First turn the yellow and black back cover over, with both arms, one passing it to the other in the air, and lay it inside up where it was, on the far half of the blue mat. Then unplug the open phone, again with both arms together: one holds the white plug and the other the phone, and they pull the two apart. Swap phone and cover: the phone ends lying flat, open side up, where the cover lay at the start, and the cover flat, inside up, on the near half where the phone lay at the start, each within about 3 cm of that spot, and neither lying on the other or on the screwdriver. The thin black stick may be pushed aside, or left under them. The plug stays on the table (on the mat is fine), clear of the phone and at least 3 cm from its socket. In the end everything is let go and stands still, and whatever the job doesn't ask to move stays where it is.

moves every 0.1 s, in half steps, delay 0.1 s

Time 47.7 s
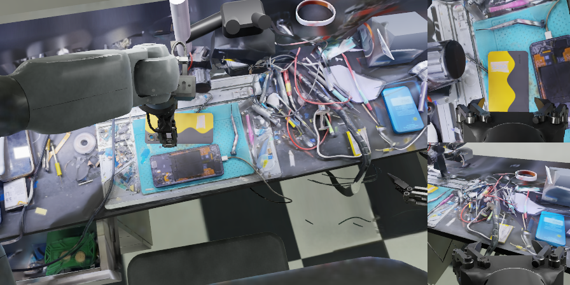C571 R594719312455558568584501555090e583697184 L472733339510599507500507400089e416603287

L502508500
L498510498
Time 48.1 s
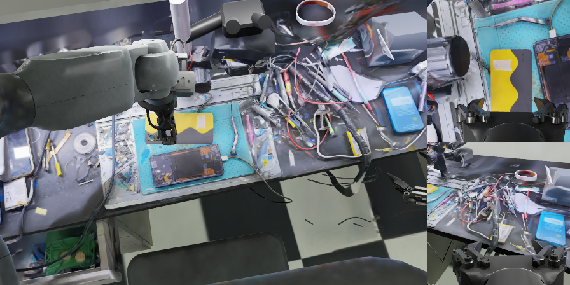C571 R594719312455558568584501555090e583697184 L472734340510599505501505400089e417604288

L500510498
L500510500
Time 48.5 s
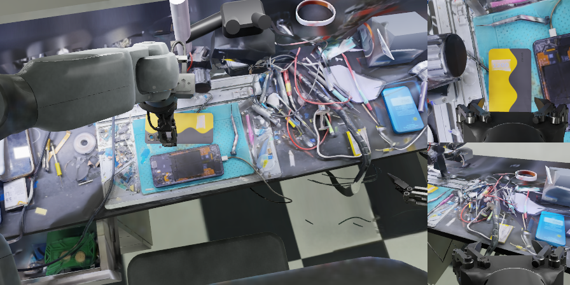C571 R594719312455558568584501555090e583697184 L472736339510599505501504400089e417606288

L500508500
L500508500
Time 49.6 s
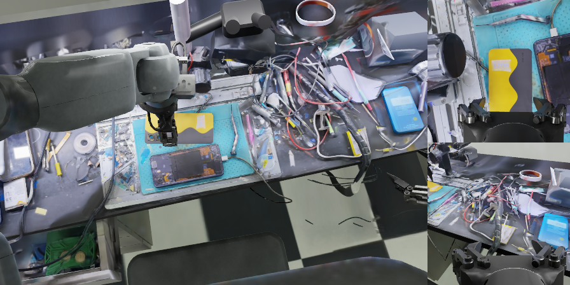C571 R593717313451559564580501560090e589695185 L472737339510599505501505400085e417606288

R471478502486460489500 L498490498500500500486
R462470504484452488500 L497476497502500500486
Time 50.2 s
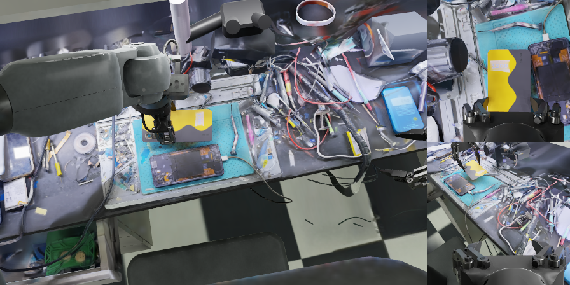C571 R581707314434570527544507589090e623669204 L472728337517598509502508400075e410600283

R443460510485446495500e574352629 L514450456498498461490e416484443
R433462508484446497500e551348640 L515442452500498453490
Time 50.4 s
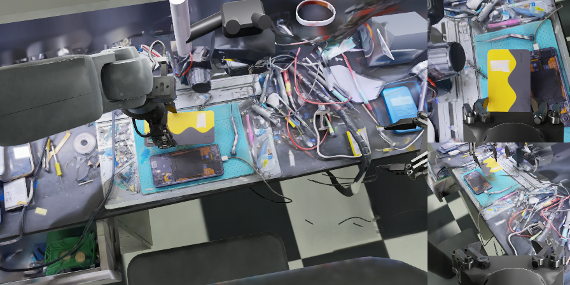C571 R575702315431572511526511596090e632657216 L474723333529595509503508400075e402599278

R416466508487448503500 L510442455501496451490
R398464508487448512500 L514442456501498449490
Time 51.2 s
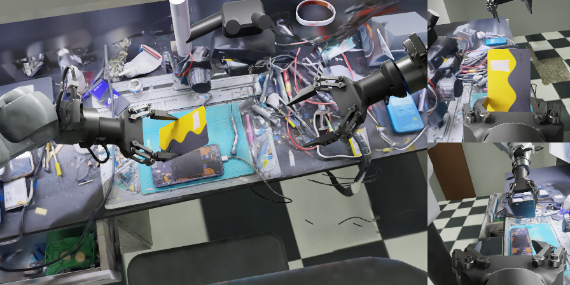C571 R524684319411535470471510595090e628621266 L478699321588546514512507401075e370615250

R379506492494504546500 L498460491501496451490
R381506492494508546500 L498464491502496453490
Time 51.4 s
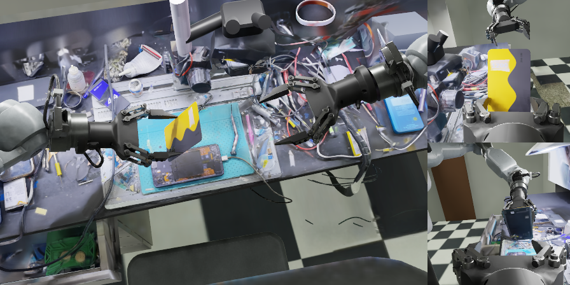C571 R511684320406518472472505596090e624623274 L478695320595528515514505401075e368621248

R394508487493508543500 L497466495503496458490e489564483
R405512487493506539500 L497472493500498461490e493564486
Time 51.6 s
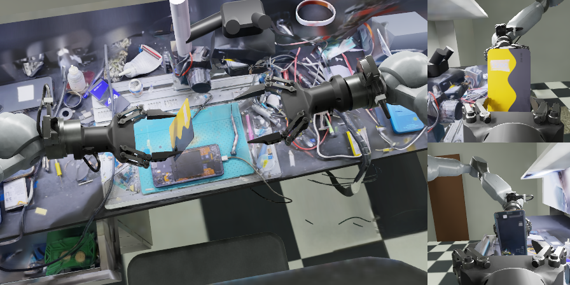C571 R500683320403501475475502597090e619626280 L478691319598512516516504401075e367627246

R423510489495506532500 L497476497501498467490
R434510492495504523500e472570527 L497482497501498476490
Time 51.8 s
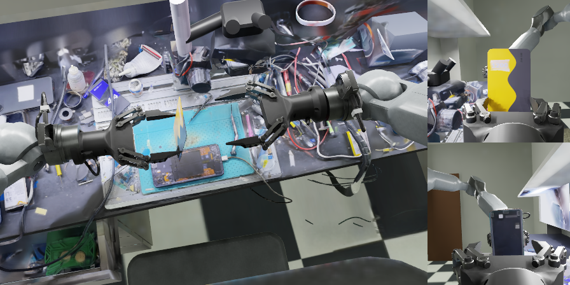C571 R492683319403488478478500598090e615632285 L478688318599499517517502401075e366632245

R452506494496502518500e486566507 L498486498502500482490
R468502497497504514500 L501490496501500488490
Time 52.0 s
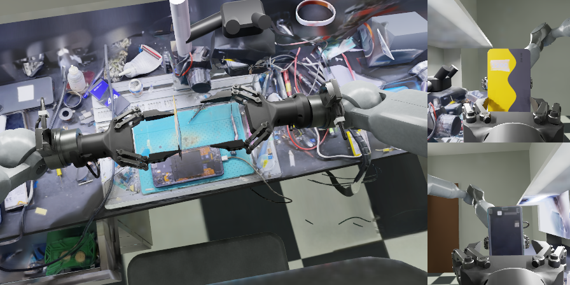C571 R486683319404482479479500598090e613638287 L478686318598492517517502402075e367634246

R484504499499502506500 L500496498e499518494
R494502499e501514496 Le497512493
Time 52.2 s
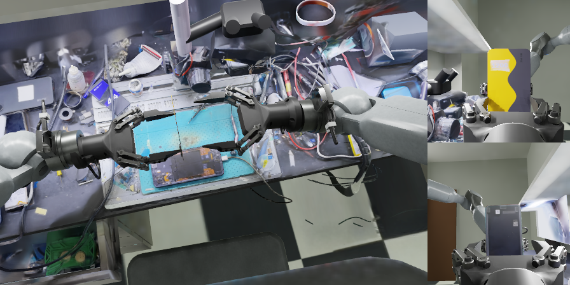C571 R485684319404479480480500598090e612641287 L478686318598490518518501402075e367635245

Re503510495
hold
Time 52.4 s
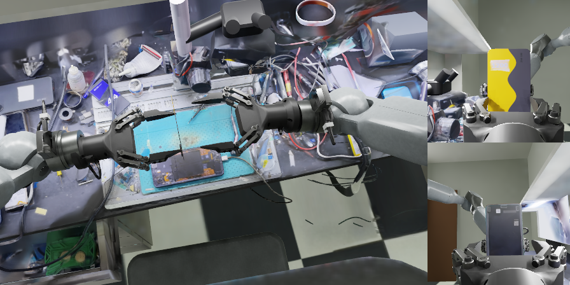C571 R484684319404479480479499598090e612641287 L478686318598490518518501402075e366636245

hold
hold
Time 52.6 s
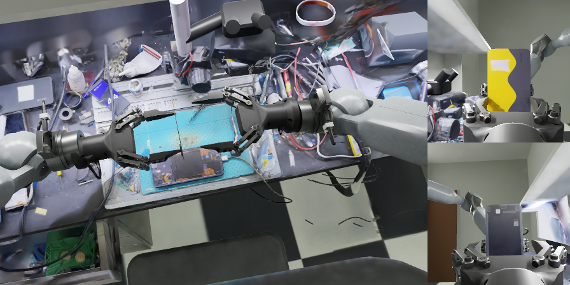C571 R484684319404479480479499598090e613642287 L478686318598490518518501402075e366636245

hold
hold
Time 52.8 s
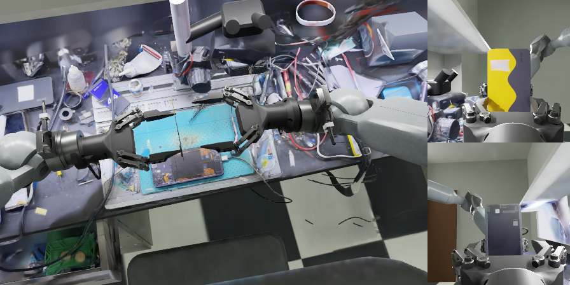C571 R484684319404479480479499598090e613642287 L478686318598490517518501402075e366636245

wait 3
R489498495
R477494493
R464490486
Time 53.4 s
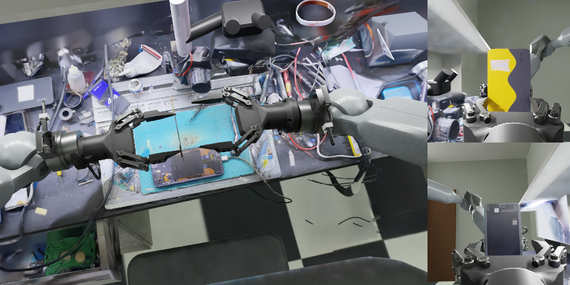C571 R483684318404479480480500598090e612642287 L478686318598490517518501402075e366636245

R454488484502498502500e497528497
R460490485e500536492
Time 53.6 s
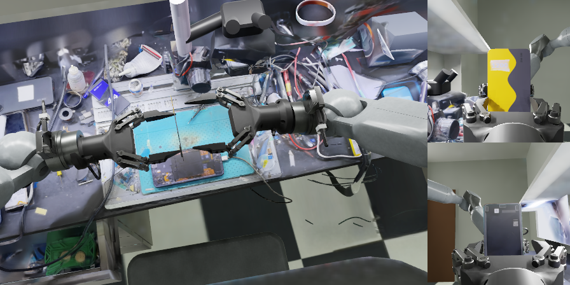C571 R478683317404480479479499598090e612644287 L478686318598490517518501402075e366636245

R473488492
R487494493
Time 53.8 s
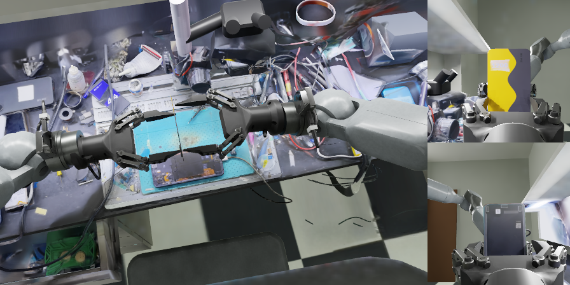C571 R476682316404479480480499598090e611646287 L478686318598490517518501402075e366636245

R493496494
hold
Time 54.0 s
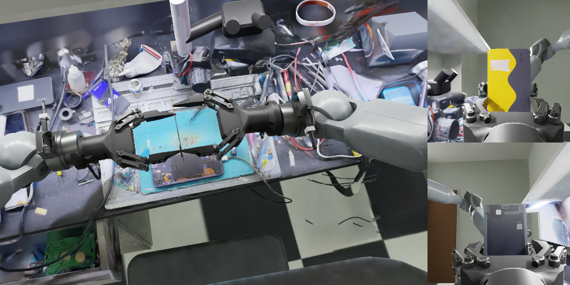C571 R475682316404479480479499598090e611646287 L478686318598490517518501402075e366636245

hold
R498498500500500500493
R496498499500500500493
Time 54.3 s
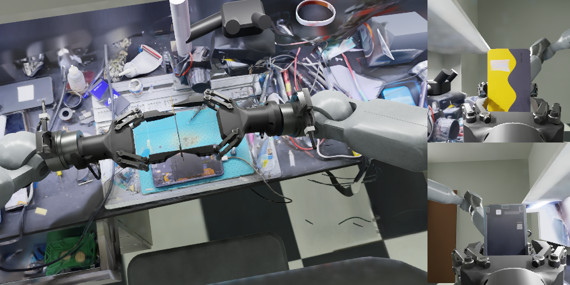C571 R475682316404479480479499598089e611646287 L478686318598490517518501402075e366636245

R498498500502500500486
R498500500502500500486e504514491
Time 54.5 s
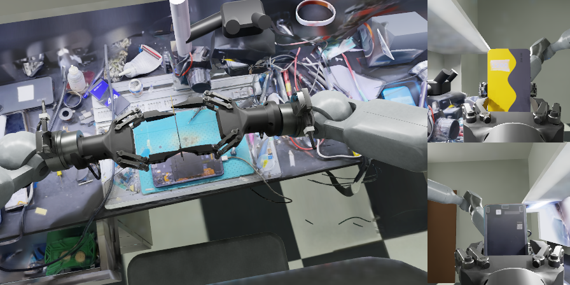C571 R475682316404479479479499598081e611647287 L478686318598490517518501402075e366636245

R500498500500500500486e504514491
R502500500498502502487
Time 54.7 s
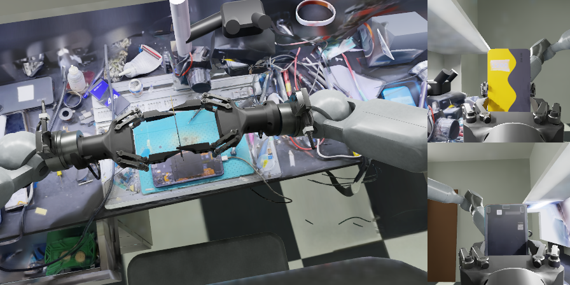C571 R474682316405479479479498598076e611648286 L478686318598490517518501402075e366636245

R502500502500502500493
R502500502500500500493
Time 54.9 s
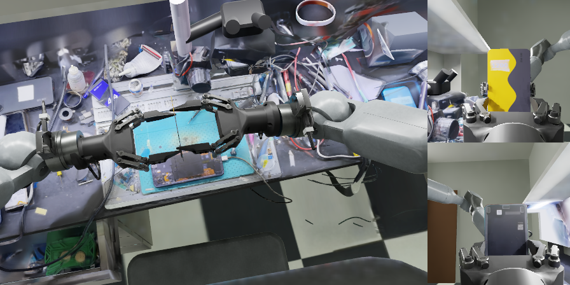C571 R475682315405479479479498598076e612648286 L478686318598490517517501402075e366636245

R502500502500500500493
L500500502500500500515
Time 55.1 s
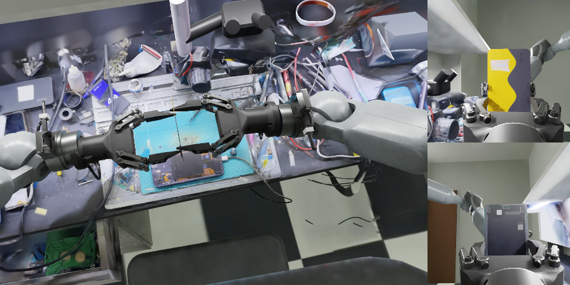C571 R475681316405478479479498598076e612648286 L478685318598490517517501402075e366636245

L498502502500500500515
L488502499500500500511
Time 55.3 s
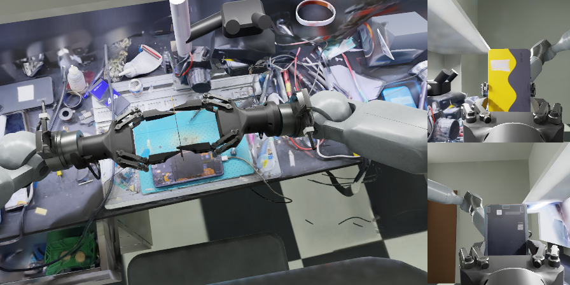C571 R475681316404478480480498598076e612648286 L477686318598490518518501402086e366636245

Re505524485 L481502494
R498506500501500494490e511522480 L463504492
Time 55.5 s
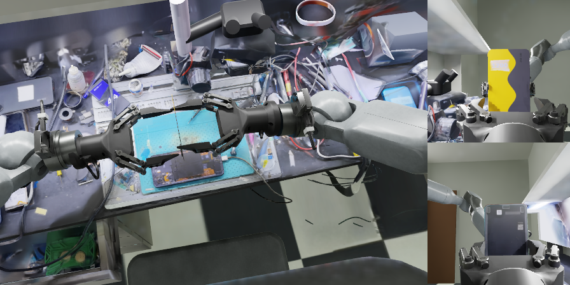C571 R475682316404479479479498598076e612649285 L476686318598490517518501402089e366636244

R502510500502502490490 L449506491
R500516500505502479490 L441512491499500504500
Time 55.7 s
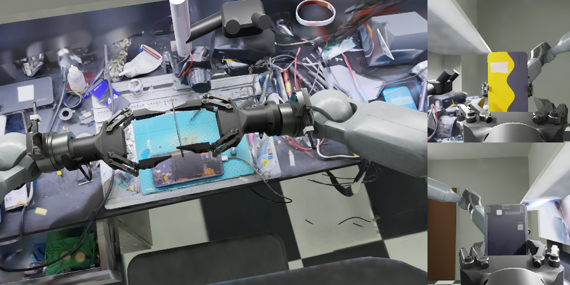C571 R475683316404483480480499598076e614650283 L471686317598490517517501402089e365636241

R500522502506502471490 L439516489498500510500
R502524502509502461490 L449518491497498516500
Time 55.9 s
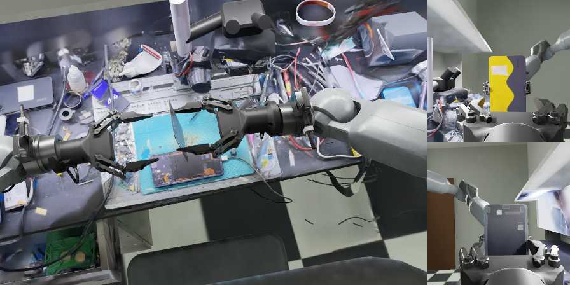C571 R475686316402494481481499598076e615647282 L465688315598493517517501402089e363635238

R502534502510502453490 L459522491498498518500
R502530502513502452490 L473524492497500522500
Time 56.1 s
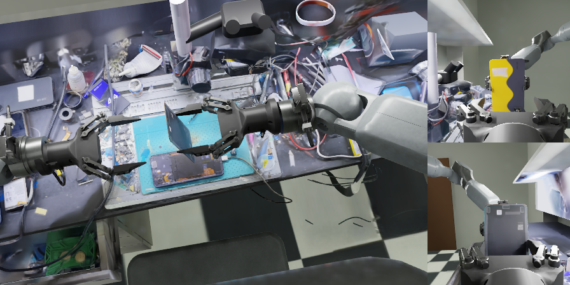C571 R475692316402512482482501598076e617643281 L460690314598500518518502402089e362633235

R500532502513502450490 L481528494494500527500
R497534505514502448490 L485528495493498533500
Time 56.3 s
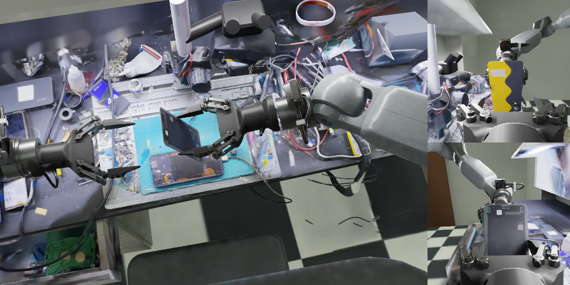C571 R475696317405527483483501599076e618639281 L458693314598508517517501402089e362631233

R494534509514502448490 L485532493494498538500
R485536511516500448490 L486530491494500536500
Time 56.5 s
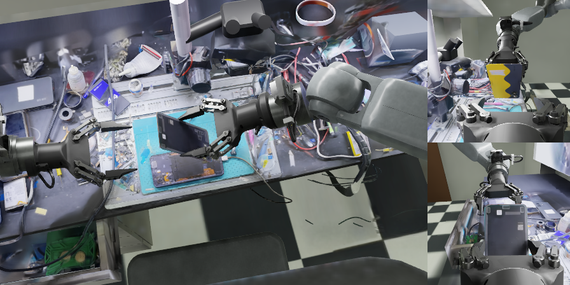C571 R476701318412546486485501599076e617636282 L456697313596522518518501402089e361629230

R481538514517500449490 L486530491494500536500
R476542517517500449490 L484532490494500538500
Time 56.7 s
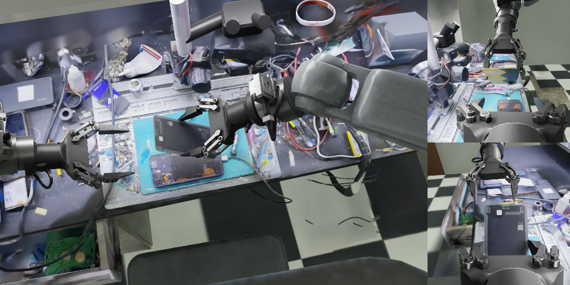C571 R476708321427568491487499599076e612632289 L454702312590539517518501402089e360625228

R471544520517500449490 L484530490494500538500
R469544520517500451490 L486530491494500536500
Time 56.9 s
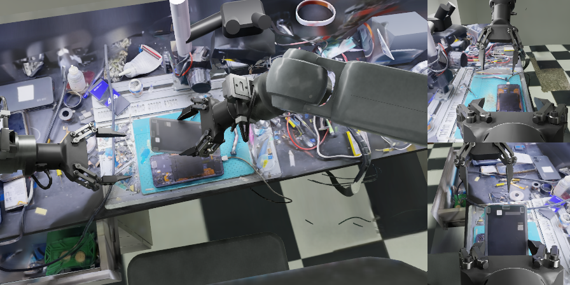C571 R475712322438578495488497599076e606629294 L452705312585550516518501402089e360624227

R469542520516500454490e348370577 L488530489495500534500
R475540521515498458490 L492526490494500529500e502492509
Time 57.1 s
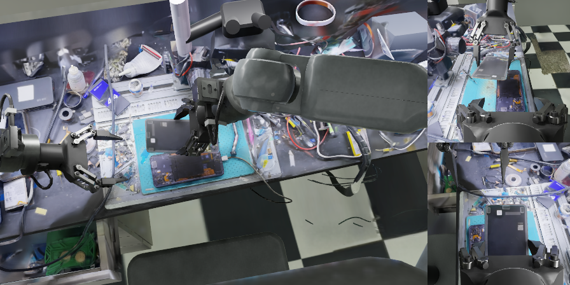C571 R473717324452587499489495599076e594622302 L450709311578561516519501402089e360622227

R487534532517496459490 L493522492494500525500e504494511
R482544537507498469490e354428521 L497518495498502520500
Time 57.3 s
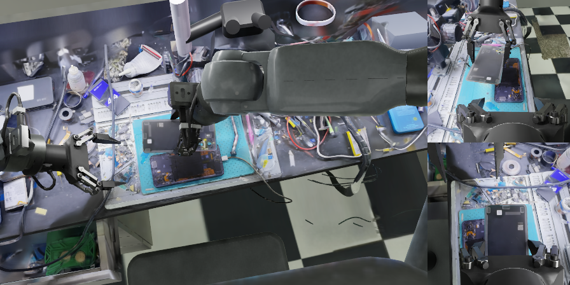C571 R472722327465594504489492599076e578609307 L448712310571569514519500402089e361621228

R483552549501498476490e373470517 L497514495499502516500
R486552552495498487490 L497510495497500512500
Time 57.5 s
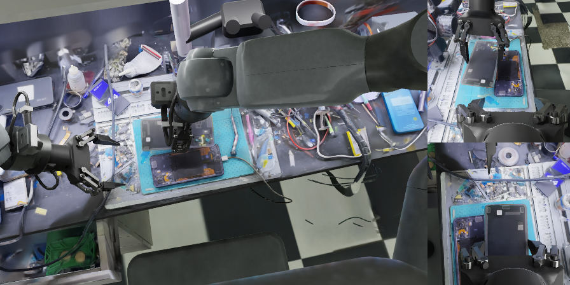C571 R471728333476597504489493599076e563603310 L447714310564575513519501402089e361620230

R484550544491496496490 L498508498498500508500
R492544527e452510506 L500504498
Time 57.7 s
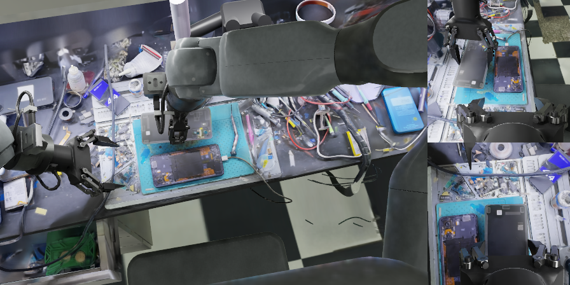C571 R470732338478597501487496599076e556603311 L447715310562577513519500402089e361620230

R494536509e459500501
R496518499
